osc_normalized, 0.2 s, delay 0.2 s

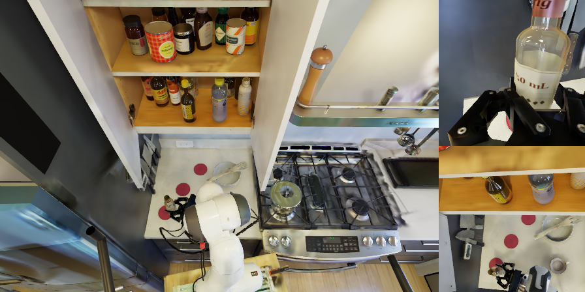R 446 242 145, 45 87 -21, 89 -46 2, 53. Camera -122 61 1407, 59 -11 -80, -18 -98 0

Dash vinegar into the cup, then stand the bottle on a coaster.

[0.038, 0.068, -0.044, 0.001, 0.000, 0.036, 0.71]
